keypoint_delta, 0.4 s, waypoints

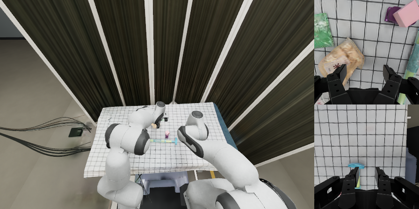R 245 921 416, -1 100 0, -2 0 -100, 31. L 5 1035 604, -8 100 4, 6 4 -100, 66. Camera 1141, 0 77 64, 100 0 0

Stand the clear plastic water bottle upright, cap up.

R500500500500500505500500496 L428510555446497513536498513
